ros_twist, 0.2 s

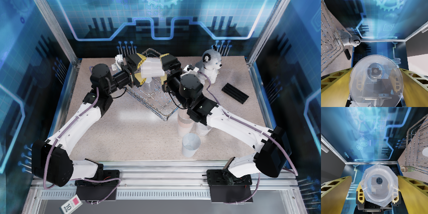R 350 1 387, 87 49 1, 1 1 -100, 92. L 359 70 377, 60 -80 0, 0 0 100, 81. Camera -173 3 961, 51 1 -86, 0 -100 -1

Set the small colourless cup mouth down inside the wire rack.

right_twist: {linear: {x: -0.001, y: 0.007, z: -0.006}, angular: {x: -0.01, y: 0.01, z: 0.00}}
right_gripper: {position: 0.054}
left_twist: {linear: {x: 0.000, y: 0.000, z: 0.000}, angular: {x: 0.00, y: 0.00, z: 0.00}}
left_gripper: {position: 0.070}
